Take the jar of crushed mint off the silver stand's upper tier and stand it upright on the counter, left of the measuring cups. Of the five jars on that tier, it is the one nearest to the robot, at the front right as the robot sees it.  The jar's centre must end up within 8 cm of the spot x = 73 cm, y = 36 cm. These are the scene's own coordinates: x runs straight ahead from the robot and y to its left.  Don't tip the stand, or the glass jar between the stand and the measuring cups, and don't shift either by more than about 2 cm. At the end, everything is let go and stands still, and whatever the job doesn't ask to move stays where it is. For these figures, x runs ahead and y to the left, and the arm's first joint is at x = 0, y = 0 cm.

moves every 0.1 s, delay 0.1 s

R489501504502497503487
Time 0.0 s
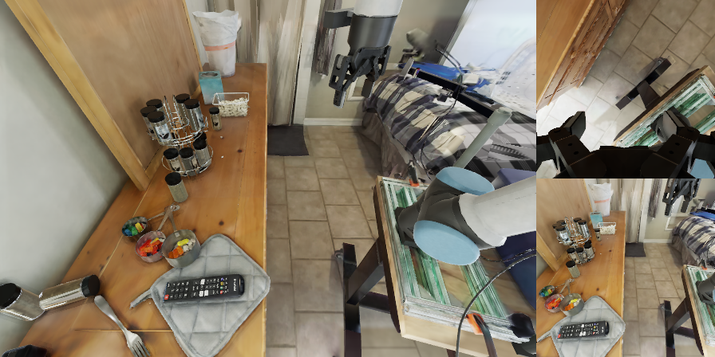C544 R547559369503600499583498555085

R479503507504495506487
R459505514508490512487
R442508520511486517490
R423511526515481522500
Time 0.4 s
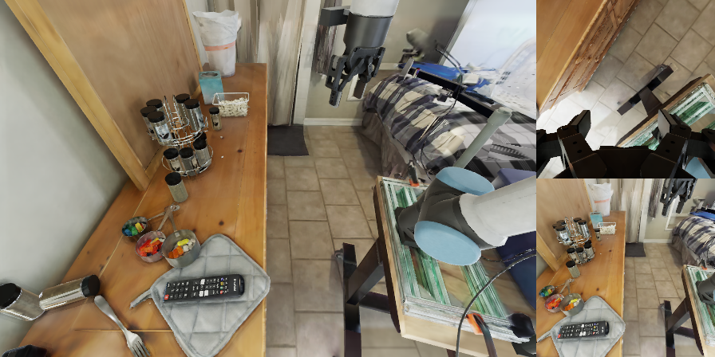C544 R541559371496600504581501559072

R408513531517477526500
R399514534519475528500
R394514535520474530500
R391514535521473530500
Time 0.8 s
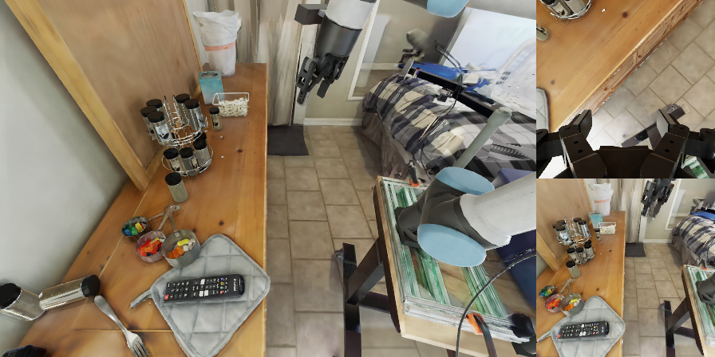C544 R519562379473595515567507574072

R391514535521473531500
R390514535522473531500
R391515534522472531500
R399514532520474529500
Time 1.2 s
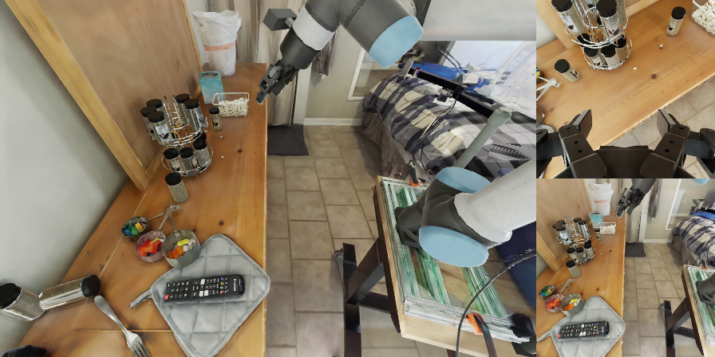C544 R492564388445580522547508588072

R407514529519476527500
R425512524515481522500
R440511519512485517500
R460509513508490511500
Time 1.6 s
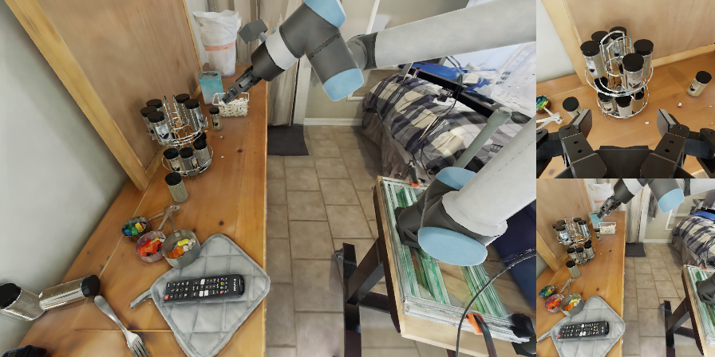C544 R470566395425563520528503596072

R476506508505494507500
R487504505503496504500
R494503503
R497503502
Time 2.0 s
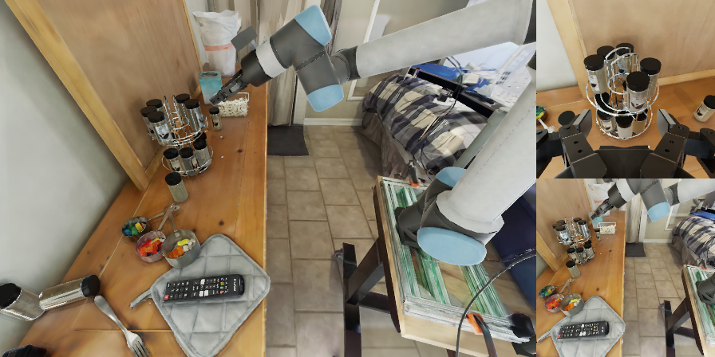C544 R464567396420557519523500597072

R499502501
R500502501
R500502500
hold
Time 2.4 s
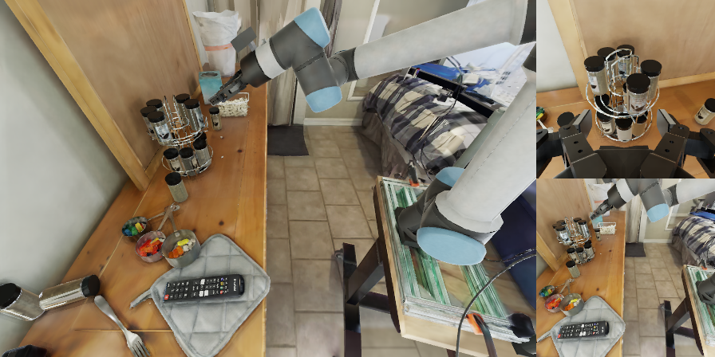C544 R464568397420557518522500597072

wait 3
R494506504499502499500
R488511508499503499500
R476519515499505499500
R467525521500507500500
R458530524500508500500
R453533526500509501500
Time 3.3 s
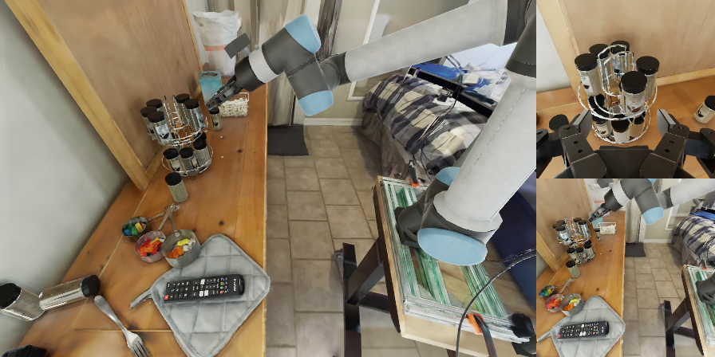C544 R458573401422558522527500596072

R452533523500507501500
R453532520500505501500
R460527515501503501500
R466522512
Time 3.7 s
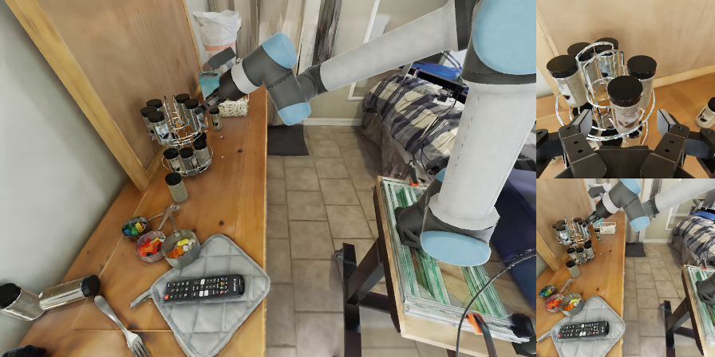C544 R448582406423558526532500595072

R474515508
R481510506
R487505503500500500460
R492502501500500500460
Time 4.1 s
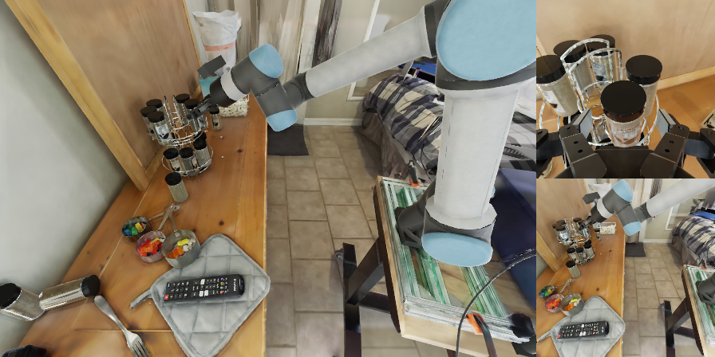C544 R442586408423558527533500594072

R495500500500500500460
R497499500
R498499499500500500460
R498499499500500500460
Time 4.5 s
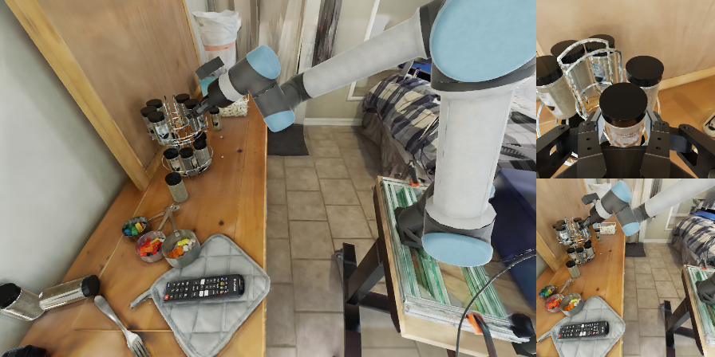C544 R441586409423558527533500594041

R498499499500500500460
R499499499500500500460
R499499500500500500460
hold
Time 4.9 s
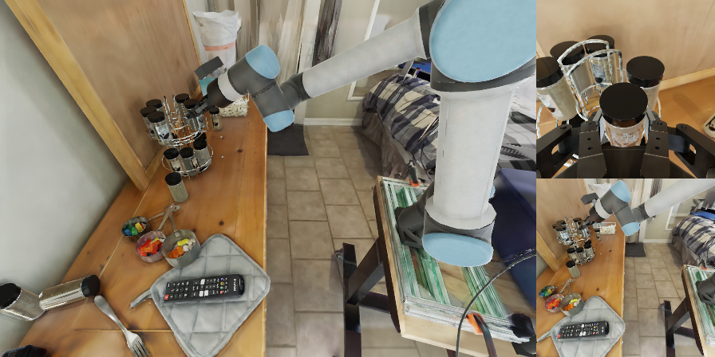C544 R441586409423558527533500594041

hold
hold
hold
R501493500
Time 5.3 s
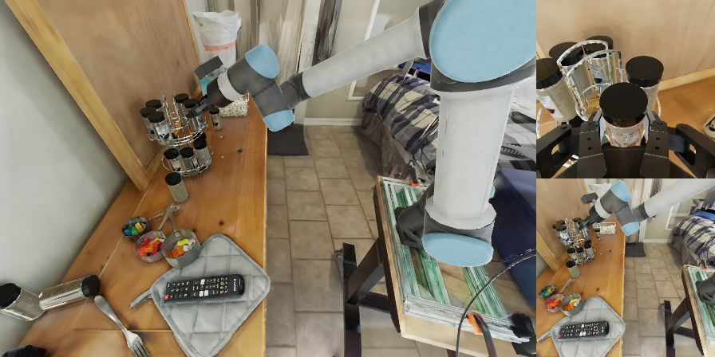C544 R441586409423558527533500594041

R501487500
R502475500
R502463500
R503460501
R503459501
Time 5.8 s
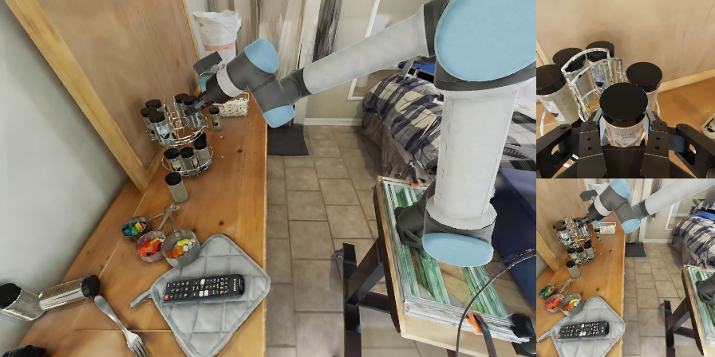C544 R441581408423558527533500594041

R503467501
R503473501
R503481501
R502487502
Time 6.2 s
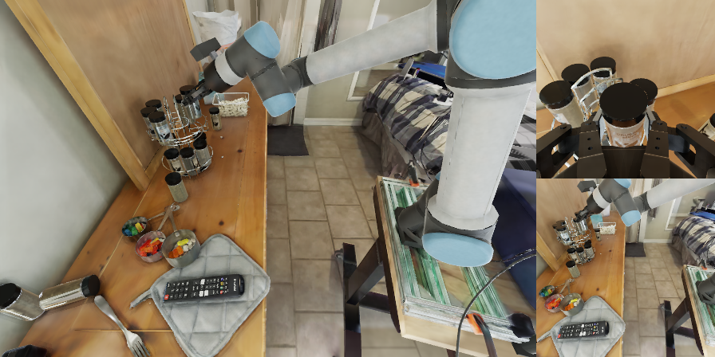C544 R441574408423558527533500594041

R502490502
R502493502
R502494502
R502494502
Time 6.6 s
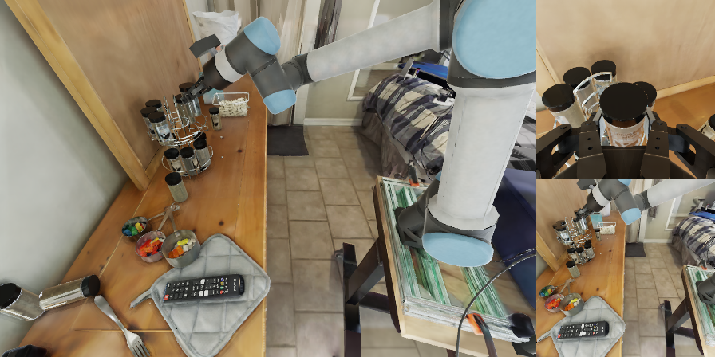C544 R441573408423558527533500594041

R502495501
R502496501
R501497500
hold
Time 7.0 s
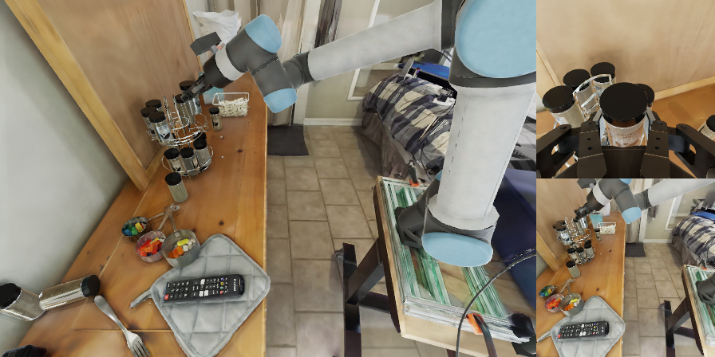C544 R441572409423558527533500594041

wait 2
R500502500
R500502500
R500502500
R500502500
R500502500
R500502500
R504501491
R508500483
R512500463500499500490
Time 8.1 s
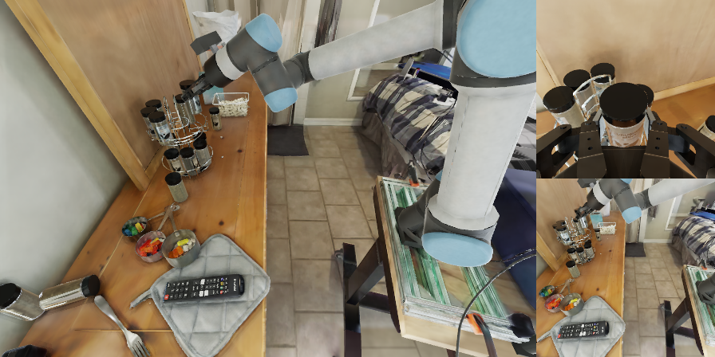C544 R442572408423558527533500594041

R514499446
R507502425500498501490
R500505409
R489509399500498501490
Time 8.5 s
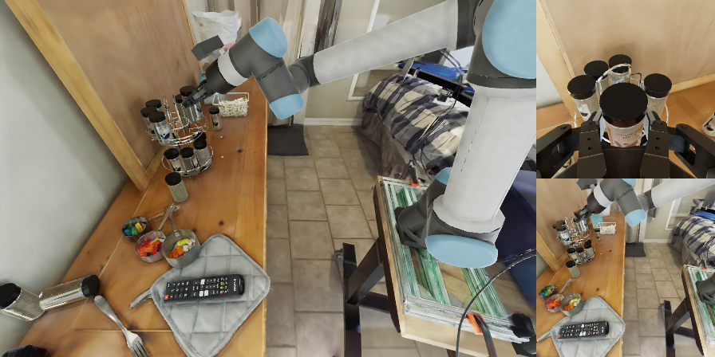C544 R444573395423558526532500595041

R480512393500497501490
R474514391
R470517390
R467518389500498500490
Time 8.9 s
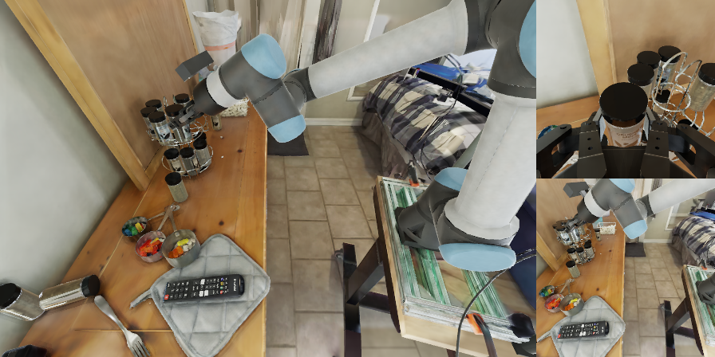C544 R440576369422558524530500595041

R466519389500498500490
R465519389500497500490
R465520389
R465521389
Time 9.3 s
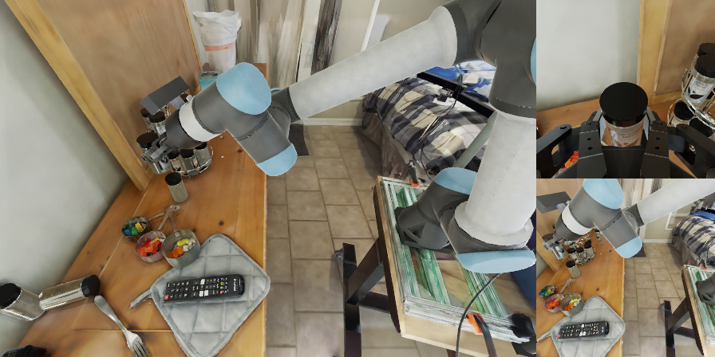C544 R432580343422558523528500596041

R465523389500497500490
R467533393
R468543397
R473562412500497500490
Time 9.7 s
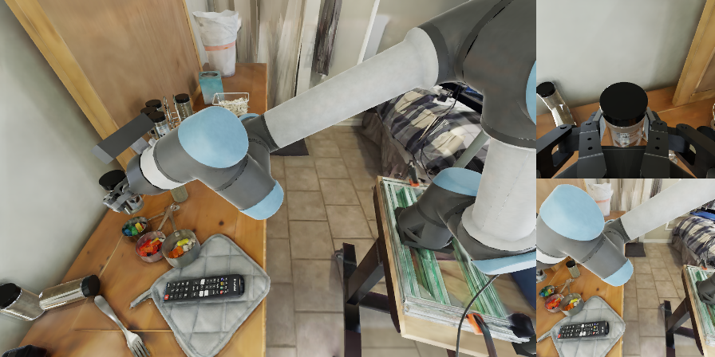C544 R424586318421558521526500596041

R477579426
R484583448
R490583466
R494572480500498501490
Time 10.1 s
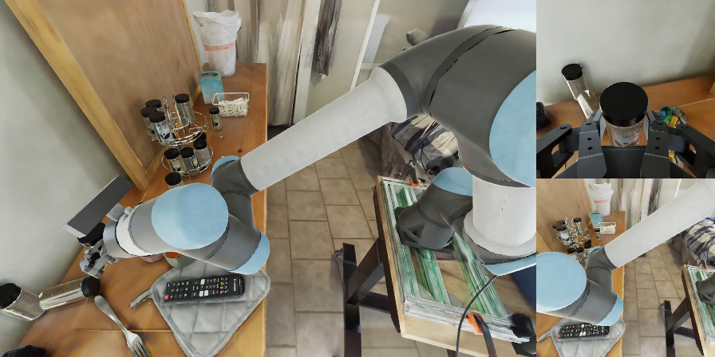C544 R419604302421558520524500597041

R497561489
R499548494
R500538496
R500527497
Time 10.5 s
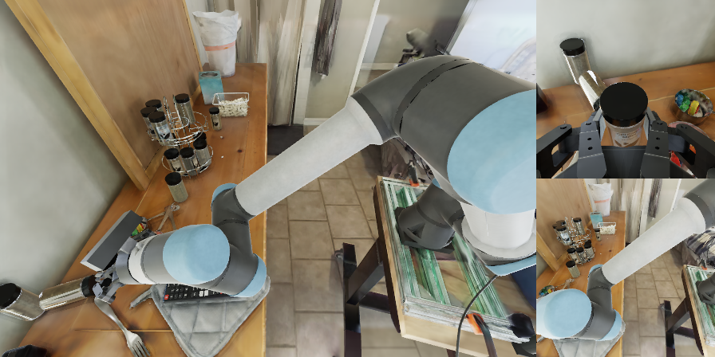C544 R418617299420557519524500597041

R500520497
R500514498
R501509498
R501507498
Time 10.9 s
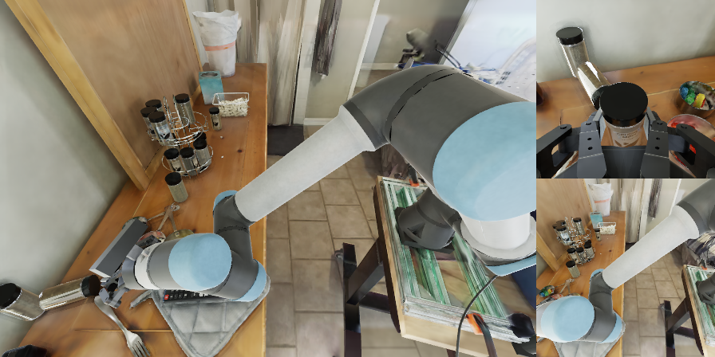C544 R418621299420557519523500597041

R501505498
R501504498
R500504498
R500504498
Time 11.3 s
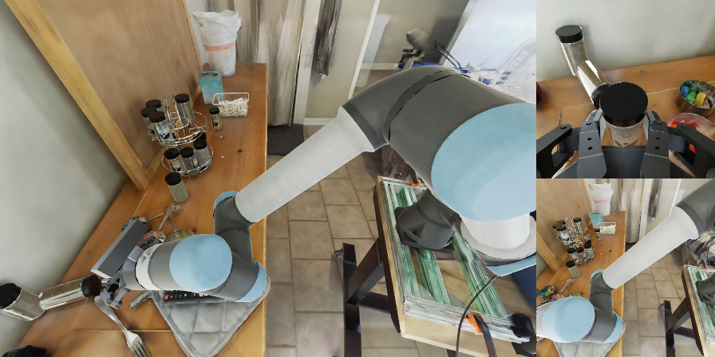C544 R418621299420557519523500597041

R500503498
hold
hold
hold
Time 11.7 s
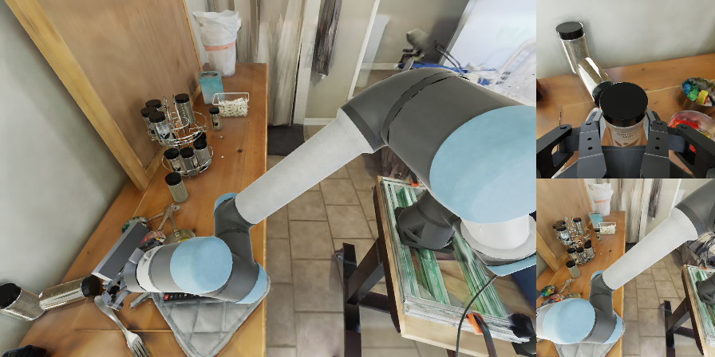C544 R418623299420557519523500597040

hold
hold
R500499501500500500532
R500499501500500500532
R500499501500500500532
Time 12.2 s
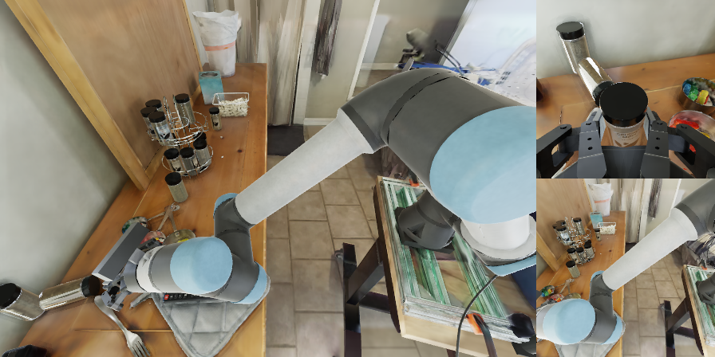C544 R418623299420557519523500597040

R500499501500500500532
R500499501500500500528
R500499501500500500512
hold
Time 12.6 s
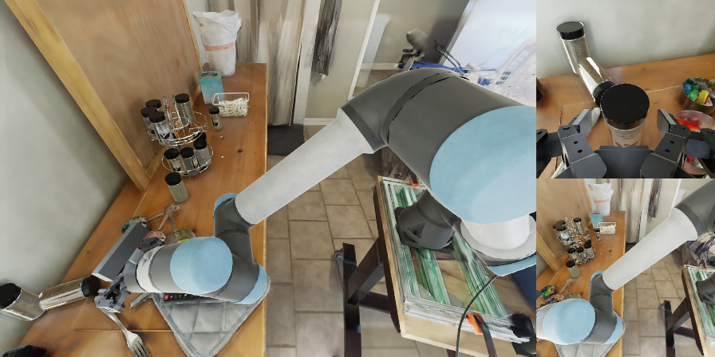C544 R418623299420557519523500597072

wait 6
R507492498
R514486496
R527473493
R538462490
R547455487
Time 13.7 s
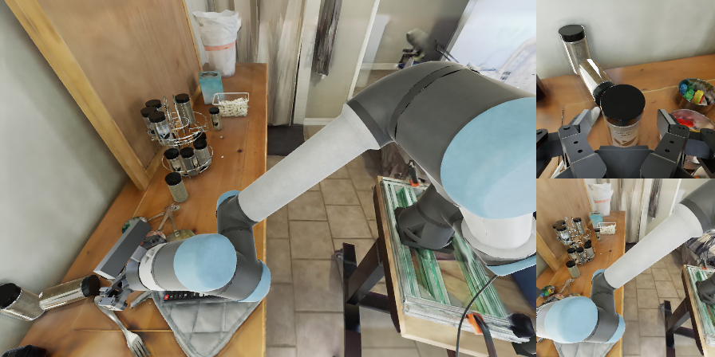C544 R422618298420558519523500597072

R552450486
R547455487
R541461489
R529473492
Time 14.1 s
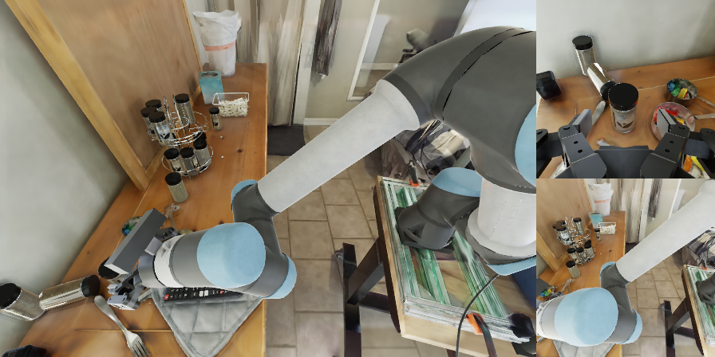C544 R433607296420557519523500597072

R518483494
R510491496
R505496497
R503498497
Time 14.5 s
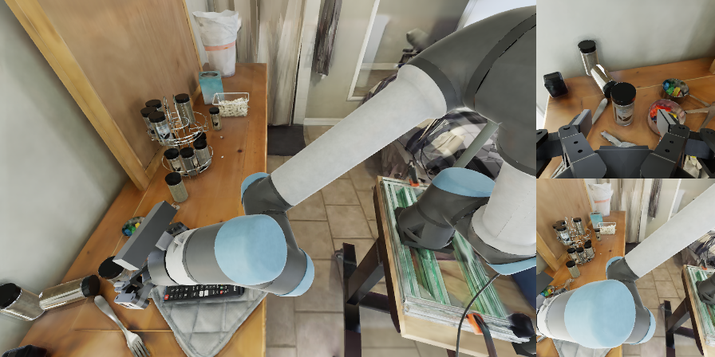C544 R437603295420557519523500597072

R502500498
R501500498
hold
hold
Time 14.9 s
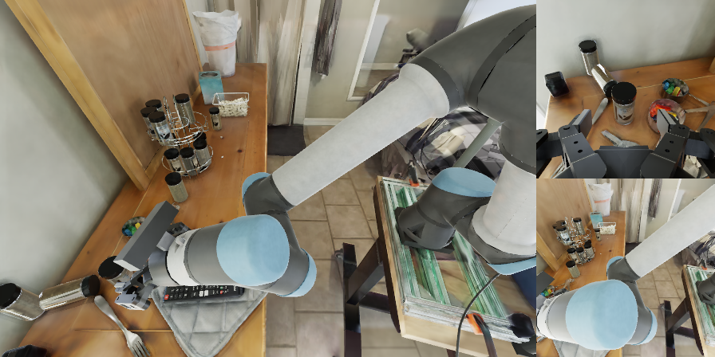C544 R438603294420557519523500597072

hold
hold
hold
hold
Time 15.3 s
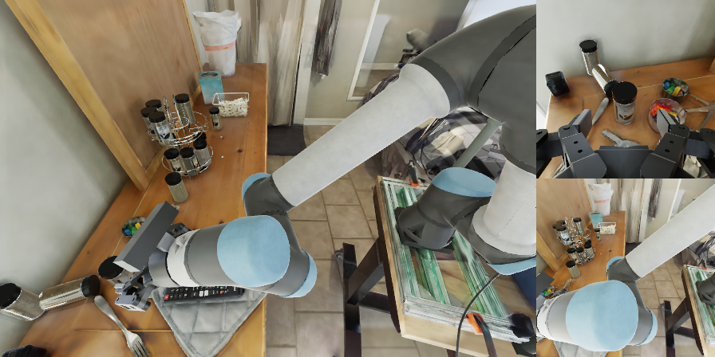C544 R438603294420557519523500597072

hold
hold
hold
hold
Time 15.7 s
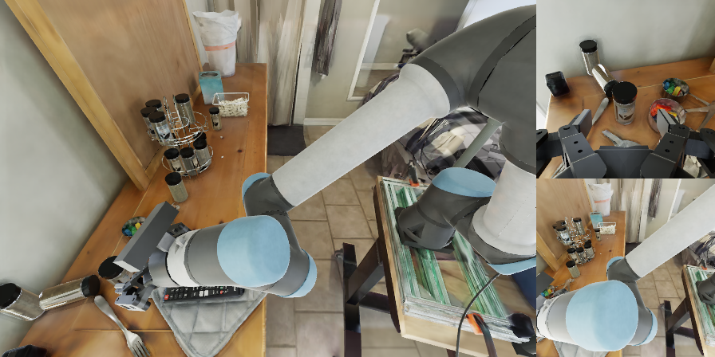C544 R438603294420557519523500597072

hold
hold
hold
hold
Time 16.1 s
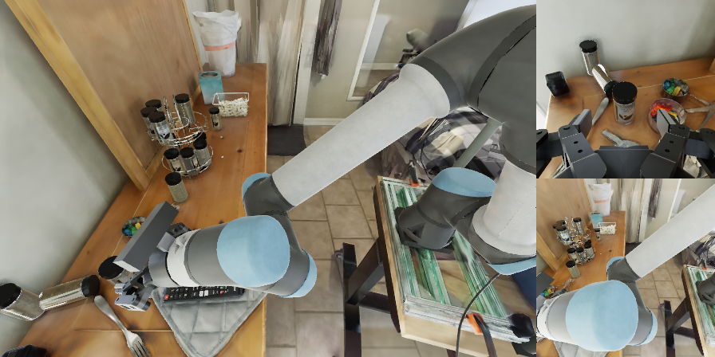C544 R438603294420557519523500597072

done
